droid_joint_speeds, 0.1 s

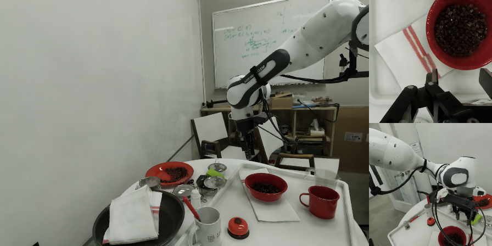R joints -12 47 -10 -80 7 114 -25, 629 -233 157, -20 6 -98, -3 100 7, 54. Camera 388 575 527, 57 -79 -24, -82 -57 -8

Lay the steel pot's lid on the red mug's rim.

[0.04, 0.08, 0.06, 0.14, -0.01, 0.01, -0.04, 0.36]
